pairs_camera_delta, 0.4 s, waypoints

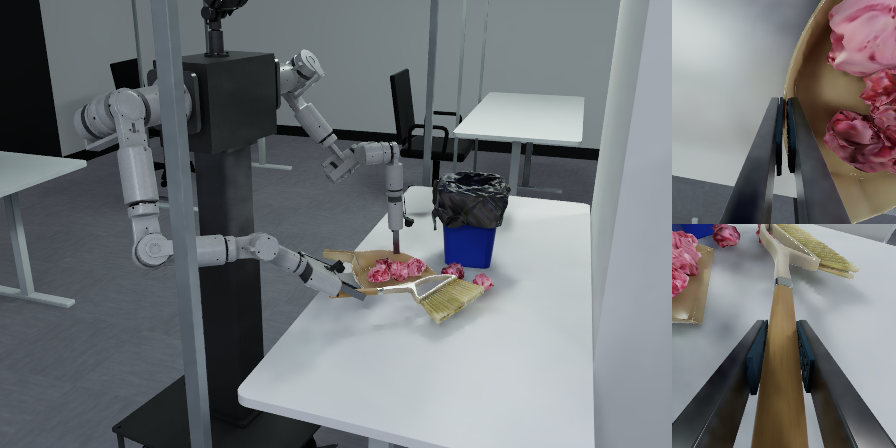R 60 185 1748, 82 42 39, 29 28 -92, 21. L 191 79 2084, 6 94 33, -7 34 -94, 3. Base. Camera 846, 0 -94 -34

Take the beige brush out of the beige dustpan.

R: position x=-29 y=+24 z=+16 rotation rx=-8.3 ry=-4.7 rz=-5.7 grip=-21 | L: position x=-2 y=+1 z=+2 rotation rx=+0.1 ry=-0.1 rz=+0.2 grip=-3 | base forward=+0 left=+0 turn_left=+0.0
